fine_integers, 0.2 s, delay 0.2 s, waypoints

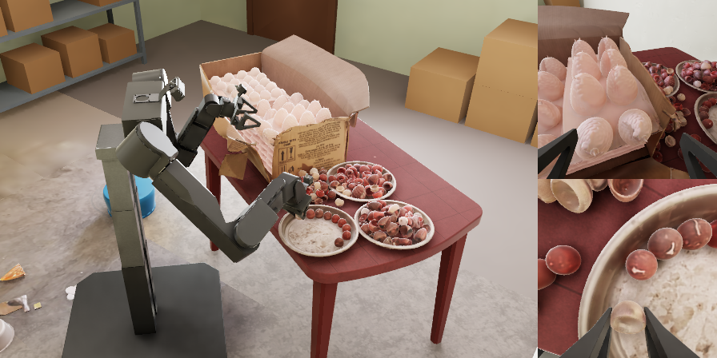R 475 -60 33, 26 19 -95, 71 -70 6, 30. L 360 240 264, 93 1 -37, 0 -100 -1, 99. Camera 172 -1542 1217, 11 82 -56, 99 -13 0
47545,-5960,3312,-27895,-11901,-4892,2975,35978,23970,26404,-25950,12,-17544,9935

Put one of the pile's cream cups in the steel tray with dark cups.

47653,-6352,2706,-28058,-11893,-4807,4274,35978,23970,26404,-25950,12,-17544,9932
